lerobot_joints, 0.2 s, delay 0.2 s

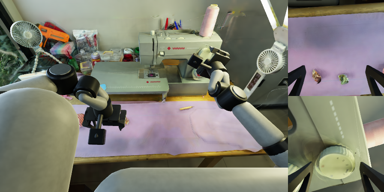R joints 2 42 -13 -133 -40 32 -5, 611 -207 231, 100 3 -1, 2 -34 94, 69. L joints -15 79 -21 -140 -31 -48 -83, 344 190 94, -1 3 -100, 1 100 3, 89. Torso joints 560. Base. Camera 65 60 545, 70 0 -72, 0 -100 0
{"right_j1.pos": 2.0, "right_j2.pos": 41.5, "right_j3.pos": -13.0, "right_j4.pos": -132.6, "right_j5.pos": -40.0, "right_j6.pos": 32.2, "right_j7.pos": -4.9, "right_grip.pos": 77, "left_j1.pos": -15.1, "left_j2.pos": 78.9, "left_j3.pos": -21.4, "left_j4.pos": -140.1, "left_j5.pos": -30.5, "left_j6.pos": -48.4, "left_j7.pos": -83.4, "left_grip.pos": 99, "t1.pos": 560.0, "forward.pos": 0.0, "left.pos": 0.0, "turn_left.pos": 0.0}

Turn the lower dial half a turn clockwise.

{"right_j1.pos": 0.2, "right_j2.pos": 40.0, "right_j3.pos": -13.9, "right_j4.pos": -130.4, "right_j5.pos": -40.5, "right_j6.pos": 31.6, "right_j7.pos": -4.9, "right_grip.pos": 71, "left_j1.pos": -15.1, "left_j2.pos": 78.9, "left_j3.pos": -21.4, "left_j4.pos": -140.1, "left_j5.pos": -30.5, "left_j6.pos": -48.4, "left_j7.pos": -83.4, "left_grip.pos": 99, "t1.pos": 560.0, "forward.pos": 0.0, "left.pos": 0.0, "turn_left.pos": 0.0}
